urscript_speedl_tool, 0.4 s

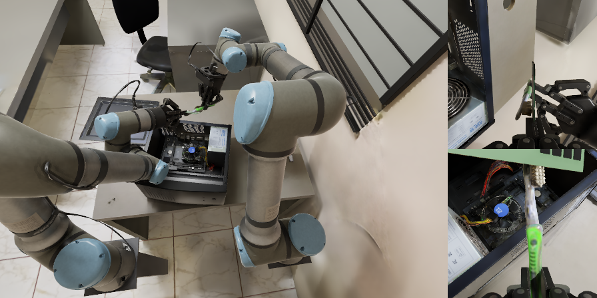R -39 744 644, -33 88 -33, -73 -1 68, 14. L -120 681 553, 62 48 62, -7 -76 65, 3. Camera 980, 6 87 50, 100 -6 0

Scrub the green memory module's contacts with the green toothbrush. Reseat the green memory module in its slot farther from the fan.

speedl(in_tool([0.004, -0.109, -0.064, -0.03, 0.05, 0.01]), a=5) # right
rq_move(255) # right
speedl(in_tool([0.000, 0.000, 0.000, 0.00, 0.00, 0.00]), a=5) # left
rq_move(254) # left
